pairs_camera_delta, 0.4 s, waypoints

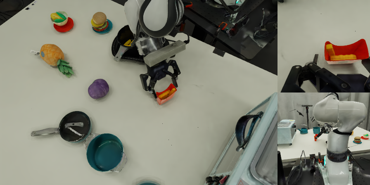R 104 0 700, 36 86 36, -87 45 -20, 88. Camera 665, -1 -45 -89

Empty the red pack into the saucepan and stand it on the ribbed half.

position x=-4 y=+15 z=+5 rotation rx=-0.1 ry=-0.4 rz=+0.3 grip=-4
